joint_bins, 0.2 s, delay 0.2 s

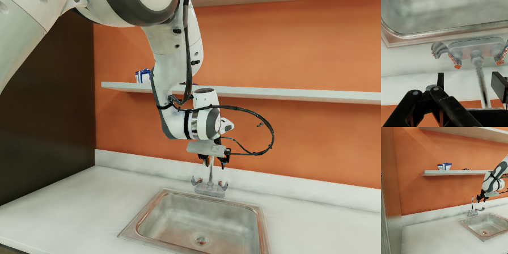R joints -45 32 24 -110 -27 167 3, 689 -249 180, 45 -11 -88, 14 99 -5, 64. Camera -76 -352 454, 95 28 -15, 29 -96 5

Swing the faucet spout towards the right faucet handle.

132 123 126 124 126 131 133 185
